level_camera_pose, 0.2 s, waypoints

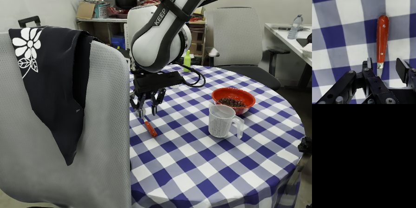R -35 409 594, 1 100 0, -92 1 -39, 42. Camera 462, -1 53 85, 100 1 0
R491602398501600500408501461042

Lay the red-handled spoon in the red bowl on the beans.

R491606399501600500408501462042
